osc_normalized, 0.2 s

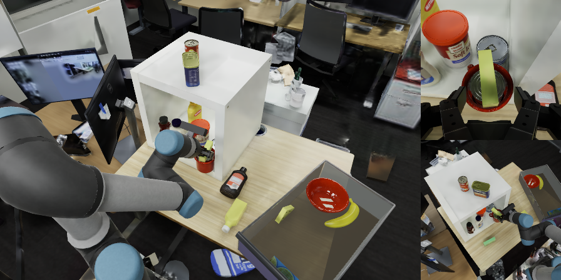R 492 26 183, 65 0 -76, 0 -100 1, 60. Camera -135 -339 975, 62 32 -71, 46 -89 0

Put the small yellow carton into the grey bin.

[0.003, 0.004, 0.002, 0.000, 0.000, 0.000, -0.41]
